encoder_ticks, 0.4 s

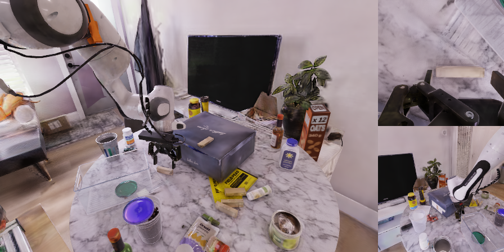R joints 12 45 -1 -104 -2 134 -6, 555 96 35, -25 -9 -96, -30 96 -1, 88. Camera 151 -423 575, 66 58 -47, 63 -77 -7
2182,2556,2032,865,2027,3578,1984,88

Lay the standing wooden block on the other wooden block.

2181,2585,2032,881,2027,3594,1983,87
